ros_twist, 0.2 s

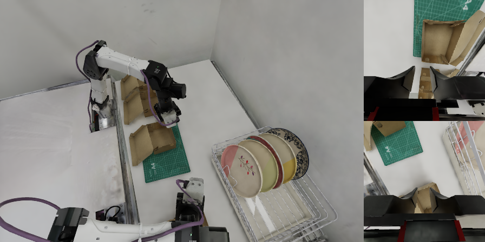R 298 -319 156, 27 61 -74, 91 -41 -1, 35. L 326 83 152, 4 -26 -96, -100 -9 -2, 45. Camera 253 -375 825, 16 51 -84, 95 -30 0

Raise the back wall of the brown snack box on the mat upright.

right_twist: {linear: {x: 0.000, y: 0.000, z: 0.000}, angular: {x: 0.00, y: 0.00, z: 0.00}}
right_gripper: {position: 0.036}
left_twist: {linear: {x: -0.007, y: 0.027, z: 0.012}, angular: {x: -0.07, y: -0.04, z: -0.01}}
left_gripper: {position: 0.045}
